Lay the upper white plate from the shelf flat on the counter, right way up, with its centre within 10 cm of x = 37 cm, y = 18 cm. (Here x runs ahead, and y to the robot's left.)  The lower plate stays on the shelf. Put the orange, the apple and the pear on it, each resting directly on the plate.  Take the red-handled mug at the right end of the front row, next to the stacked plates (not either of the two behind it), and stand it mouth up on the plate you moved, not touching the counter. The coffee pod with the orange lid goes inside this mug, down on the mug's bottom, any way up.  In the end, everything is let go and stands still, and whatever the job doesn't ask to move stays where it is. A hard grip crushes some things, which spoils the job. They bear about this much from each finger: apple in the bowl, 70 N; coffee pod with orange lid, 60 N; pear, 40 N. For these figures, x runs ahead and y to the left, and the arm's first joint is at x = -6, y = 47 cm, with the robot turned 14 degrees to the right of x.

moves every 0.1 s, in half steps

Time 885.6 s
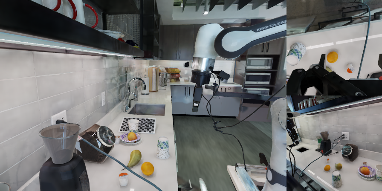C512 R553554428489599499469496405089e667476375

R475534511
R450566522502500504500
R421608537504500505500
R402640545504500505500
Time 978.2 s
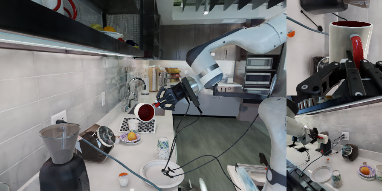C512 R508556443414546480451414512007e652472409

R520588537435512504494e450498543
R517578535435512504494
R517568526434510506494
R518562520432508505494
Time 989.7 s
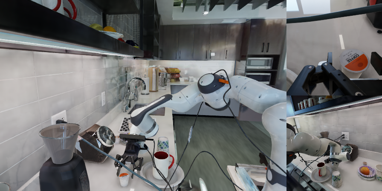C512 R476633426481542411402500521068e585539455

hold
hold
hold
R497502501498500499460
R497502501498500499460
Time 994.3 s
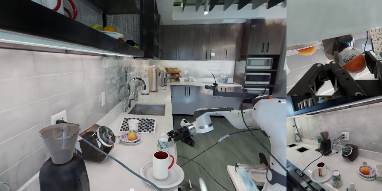C512 R537635523409519464533485407049e657569457

R501534505511494504490
R500520504510496503490
R500504504509496505490e480478514
R498494499506496506490e487478511
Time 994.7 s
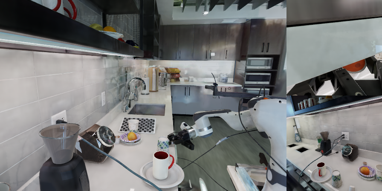C512 R537640524408518464533486407049e653571458

R499490497507496504490
R504490498510494499490
R506490497511494497490
R506490497511494497490
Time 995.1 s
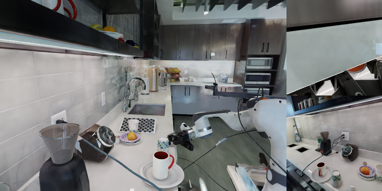C512 R536640524408517464534487407049e652570458

R506490497508494498490
R505488496505496499490
R502488497
R500492496
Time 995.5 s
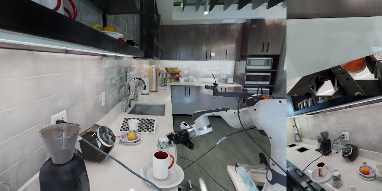C512 R537639524409519463535490407049e652568459

R500496493
R500498493
R499498495
hold
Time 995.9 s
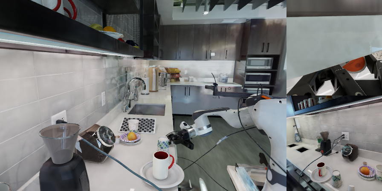C512 R537639523409520463536490407049e652567459

hold
R502498504
R502498504
hold
hold
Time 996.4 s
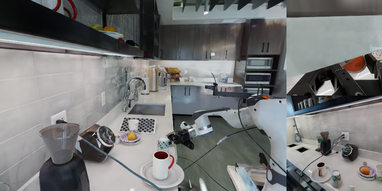C512 R537639523409519463536490407049e653567459

hold
R496498502
R496498502
R496498502500500500516
R496500502500500500516
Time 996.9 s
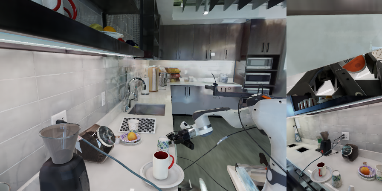C512 R537639523409519463536490407049e653567459

R496500502500500500516
R499502502500500500510
hold
R499504502
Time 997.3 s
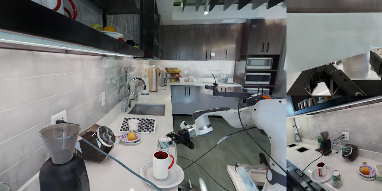C512 R537638523409519463536490407065e653567459

R499504502
R499504502
R499504502
R499504502
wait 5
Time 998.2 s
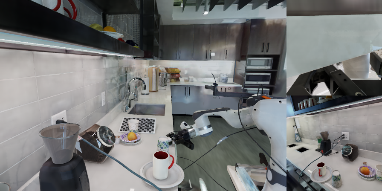C512 R537639524409519463536490407065e653568459

hold
hold
hold
R501496498507498488500
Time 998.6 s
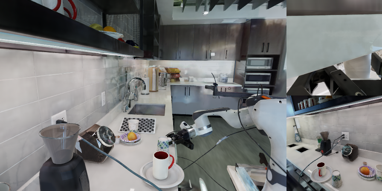C512 R537639524409519463536490407065e652567459

R501490498515498479500
R503482499524496463500
R504474493532496449500e510344519
R510468490536494438500e501312519
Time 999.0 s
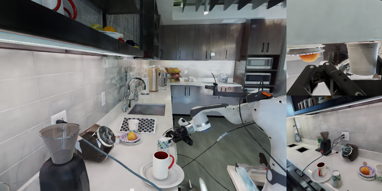C512 R535638526411530465535496407065e653562460

R519474483537492429500
R532490481535494419500
R542502483534498413500
R550510485533502411500
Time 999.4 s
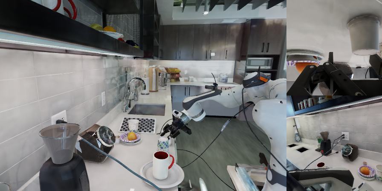C512 R533634526430565471539501408065e646537463

R554510490533504411500
R556506495534504413500
R556498503536506414500
R556492507535508419500
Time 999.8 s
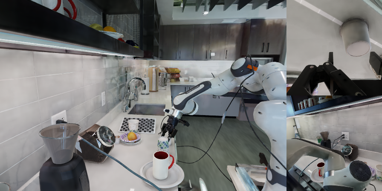C512 R535636524463591481541498409065e629518461

R556488511538508423500
R553484512533508436500e408424456
R551484511528508444500e435446465
R552486509517510463500
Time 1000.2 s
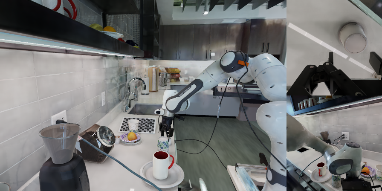C512 R536635524493600496542499409065e614509457

R550488513510510478500
R546490513507510488500
R541490512505510491500
R536490509504508493500
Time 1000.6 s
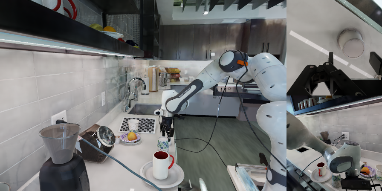C512 R539636525498600499540500408065e613508456

R531488506504508493500
R526488503503506495500
R518492497
R509496492
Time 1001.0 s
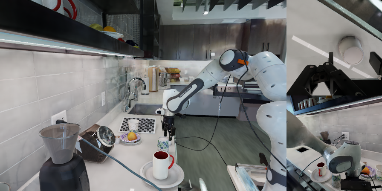C512 R542634527500600500538500407065e613506455

R505500491
R500502496
R498502499
hold
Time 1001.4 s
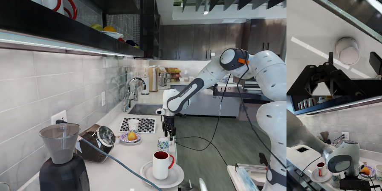C512 R543634525501600500537500407065e613505455

R496502502
R496502502
R496502502
R496502502
R496502502
R496502502
R496502502
R496502502499500502460
R496502502499500502460
R496502502499500502460
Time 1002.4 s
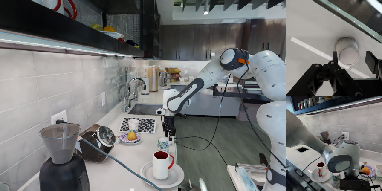C512 R543634525501600500537500407048e613505455

R496502502499500502460
R496502502499500502460
R496502502499500502464
R496502502499500502465
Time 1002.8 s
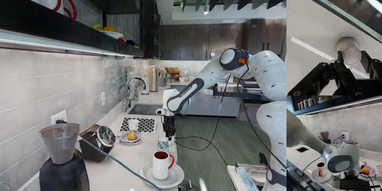C512 R543634525501600500537500407036e613505455

R496502502499500502465
R496502502
hold
hold
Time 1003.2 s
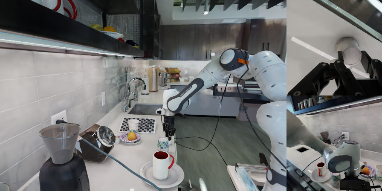C512 R542634526500600500537500407036e613505455

hold
R498468499
R500434500
R502378501
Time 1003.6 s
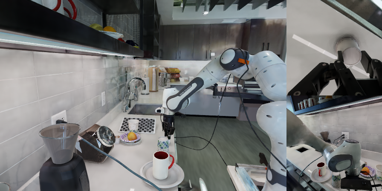C512 R541632526498600500537500407036e613505455

R513332498
R514308471500498493490e537400431
R511302444501498491490e536390417
R501352387501498491490
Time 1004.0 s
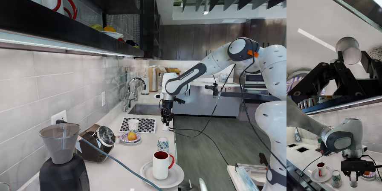C512 R538608527496600500537501407036e617496449

R497404341501500491490
R495464305500502488490
R497498293501504487490
R498514296504504489490e497422394
